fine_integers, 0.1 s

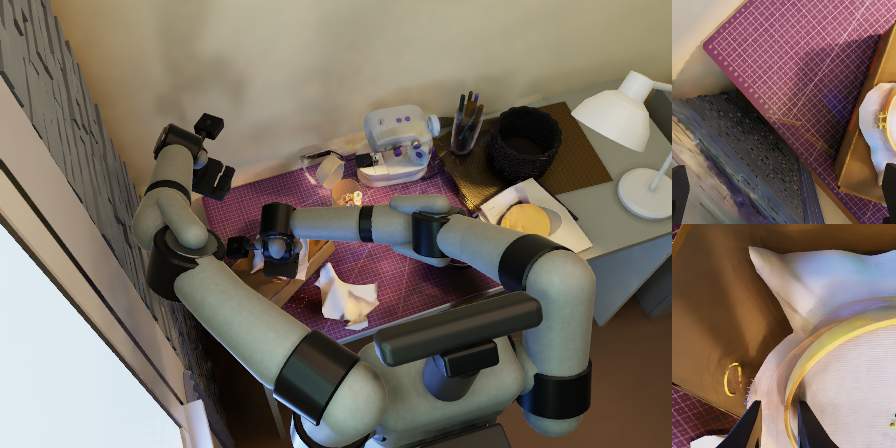R 412 139 85, 10 2 -99, 94 -33 9, 16. L 549 250 252, 28 -20 -94, -61 -80 -1, 88. Camera -209 193 1293, 50 -13 -86, -26 -96 0
41209,13941,8464,25275,17935,1444,1611,54947,24970,25178,28356,-9573,5095,8845

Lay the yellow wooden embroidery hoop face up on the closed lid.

41359,13801,8567,25199,17815,1496,1754,54971,24986,25187,28357,-9573,5095,8907
